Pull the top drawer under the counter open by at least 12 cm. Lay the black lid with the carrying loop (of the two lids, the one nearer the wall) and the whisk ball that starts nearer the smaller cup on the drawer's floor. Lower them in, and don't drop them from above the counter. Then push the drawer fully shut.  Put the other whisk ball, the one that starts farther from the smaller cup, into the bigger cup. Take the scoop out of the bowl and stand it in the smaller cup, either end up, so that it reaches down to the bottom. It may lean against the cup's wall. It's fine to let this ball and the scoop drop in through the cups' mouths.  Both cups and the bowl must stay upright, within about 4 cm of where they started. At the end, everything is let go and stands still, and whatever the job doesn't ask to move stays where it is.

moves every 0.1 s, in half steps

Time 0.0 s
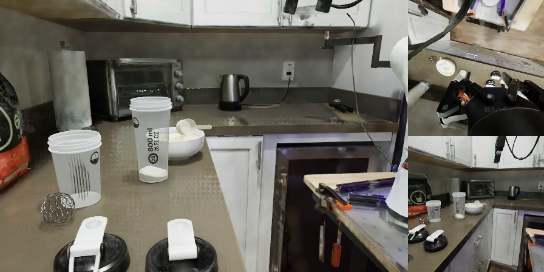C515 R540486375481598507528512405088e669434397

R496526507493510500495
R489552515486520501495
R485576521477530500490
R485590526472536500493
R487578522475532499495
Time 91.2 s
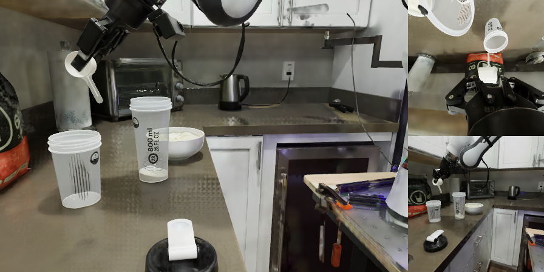C515 R439507387431572508492504400046e590425394

R441534451494508522490
R448522467497506517490
R444526460498506520490
R451526464500504516490
R451526464500504516490
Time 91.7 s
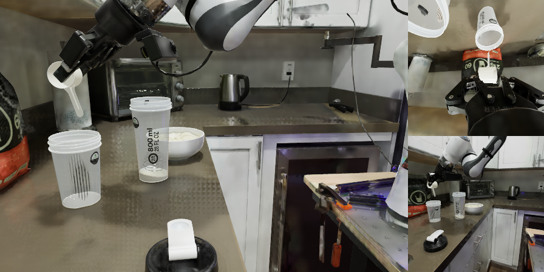C515 R434511380424565510487500401046e584428391

R468548472500502512490
R482568480500500507490
R492582486
R497580489
R494570490
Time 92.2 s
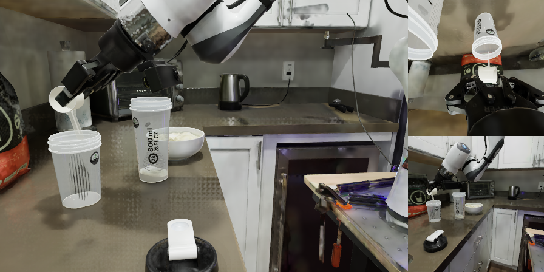C515 R436522378423563511485499401046e579431388

R488546488
R486538487
R486532487
R489534491
R489532491
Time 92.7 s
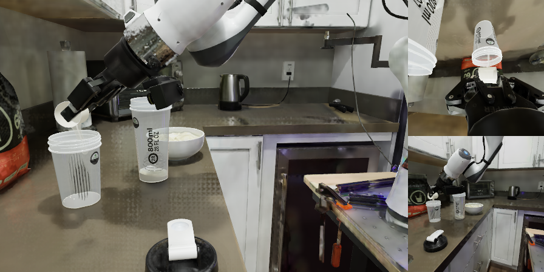C515 R437528378423563511485499401046e577432387

R487530490
R485528489
R486528487
R486530487
R484524491
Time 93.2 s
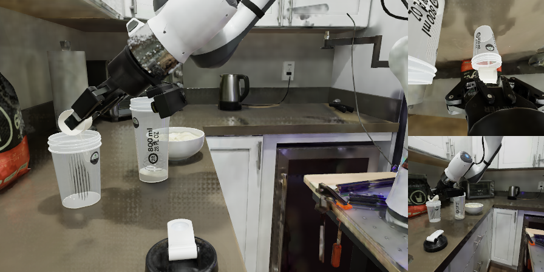C515 R439531377423563510486499401046e576433387

R482518494
R480512495
R480510498
R480510498
R480512498
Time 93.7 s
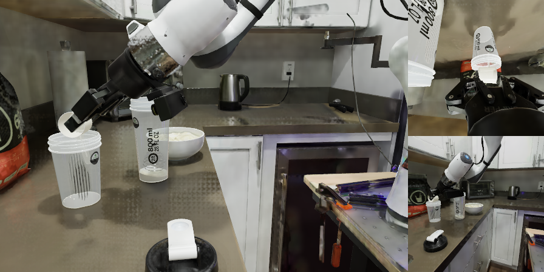C515 R438532377423563510486499401046e575433387

R481510496
R486508496
R492504498
hold
hold
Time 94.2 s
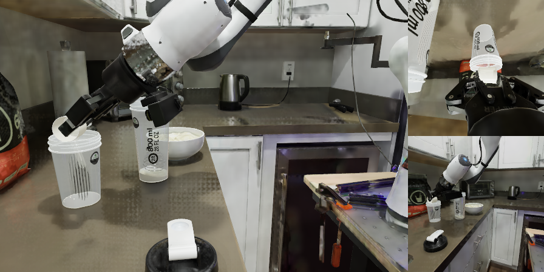C515 R436534377422562510487500401046e573435386

R504498500
R504498500
R504498500
R504498500
R504498500
R504498500
R504498500
R504498500
R504498500500500500520
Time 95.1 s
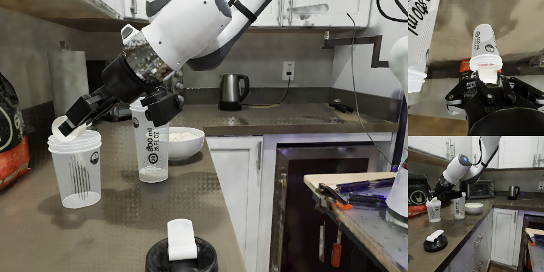C515 R436534377422562510487500401046e573435386

R504498500500500500520
R504498500500500500520
R504498500500500500513
R504498500
R504500500
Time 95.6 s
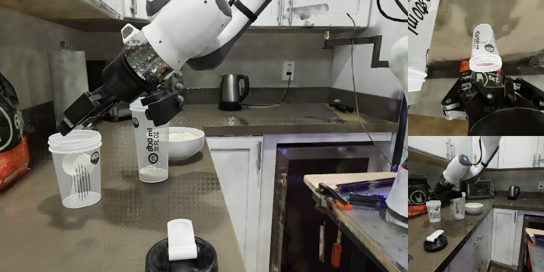C515 R436533376422562510487500401066e574435386

hold
hold
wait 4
R514482499
R529464498
R552436494500500500507
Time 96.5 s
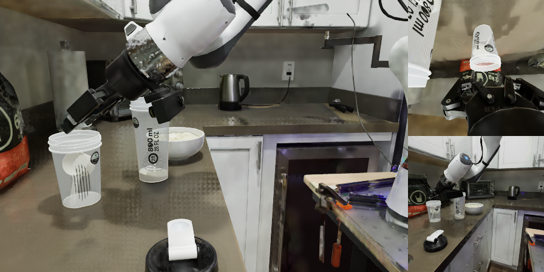C515 R438531376422562510487499401067e576433387

R572414491500500500507
R589400490501500498520
R600396491503500499515
R580428498504502498512
R556460503
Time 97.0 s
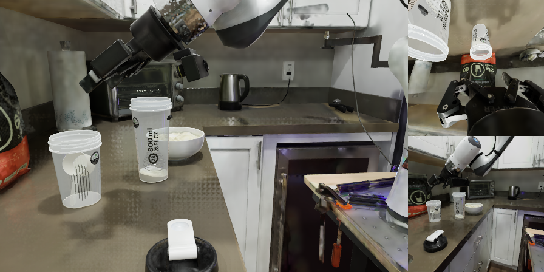C515 R450514374421561509488499401088e592424390

R532490505
R513504505
R501508503
R497504501
R496502500
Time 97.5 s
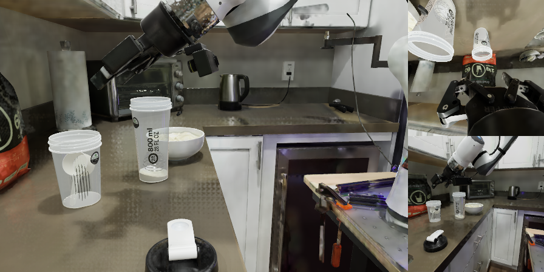C515 R454514374422562510487500401088e597423391

R496500500
R495500501
R495502501
R496502500
R497502498
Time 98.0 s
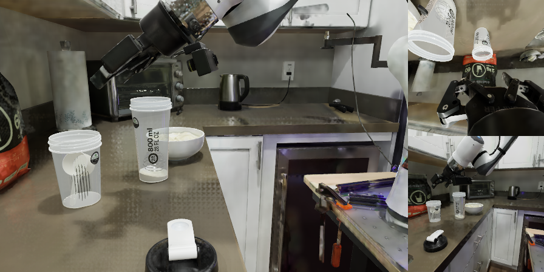C515 R453514375422562511487500401088e597423391

R497502498
R497502498
R497502498
R497500498
R497498498
R497498498
R497498498
R497498498
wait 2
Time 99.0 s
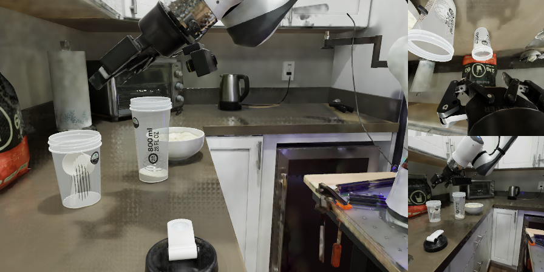C515 R453514375422562511487501401088e596423390

hold
hold
hold
hold
hold
